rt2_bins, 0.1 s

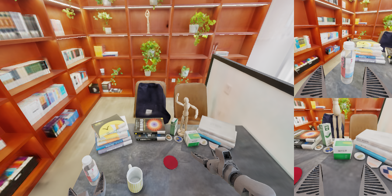R 506 -303 64, 86 12 -50, 14 -99 0, 119. L 312 292 137, 81 47 -34, 50 -86 0, 119. Base. Camera 50 25 716, 86 1 -50, 0 -100 -1

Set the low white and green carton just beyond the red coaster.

0 128 128 128 128 128 128 2 128 128 128 128 128 128 2 132 128 128
